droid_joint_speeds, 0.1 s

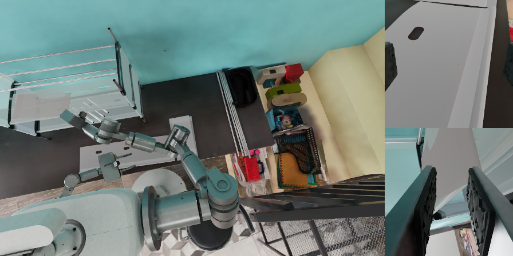R joints 144 -106 -143 -75 16 52 111, 512 232 356, 63 68 -37, -25 -26 -93, 20. L joints -66 -94 118 -108 -48 54 75, 270 24 85, 20 -90 -39, -98 -22 0, 70. Camera 70 -319 1260, 27 -5 -96, -20 -98 0

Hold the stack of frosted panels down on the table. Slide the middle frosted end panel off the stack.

[0.00, 0.00, 0.00, 0.00, 0.00, 0.00, 0.00, 0.79, 0.00, 0.00, 0.00, 0.00, 0.00, 0.00, 0.00, 0.26]
